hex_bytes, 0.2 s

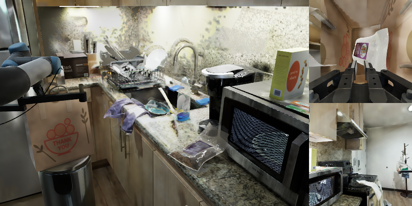R -552 449 1192, 16 96 23, 57 10 -82, 15. Camera 580, 0 36 93, 100 0 0

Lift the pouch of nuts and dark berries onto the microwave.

8258107708007F2801D15
